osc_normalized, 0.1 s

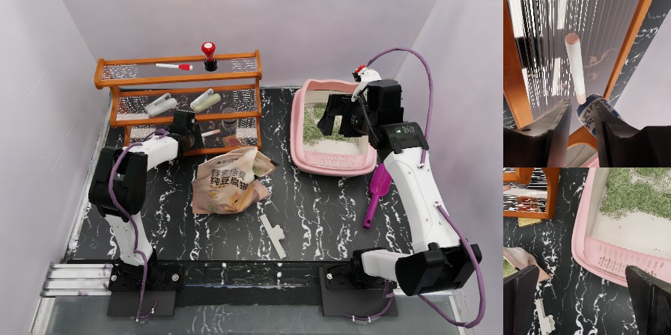R 341 -221 300, 77 27 -58, 18 -96 -21, 87. L 468 188 72, 65 7 -76, 73 21 64, 23. Camera -181 8 963, 50 0 -86, 0 -100 0

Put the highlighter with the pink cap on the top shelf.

[0.000, 0.000, 0.000, 0.000, 0.000, 0.000, -1.00, 0.000, 0.000, 0.000, -0.003, -0.001, -0.003, 0.47]
